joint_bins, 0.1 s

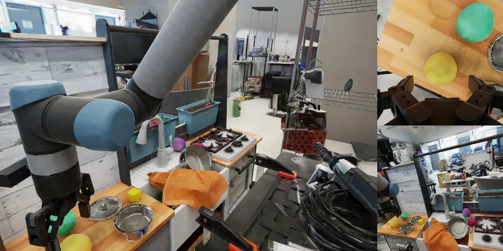R joints -160 -40 91 -141 -90 -10, 584 357 198, 0 0 -100, 50 -87 0, 85. Camera 181 459 550, 61 -72 -34, -76 -65 0

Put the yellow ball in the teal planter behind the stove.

128 130 127 127 128 128 255
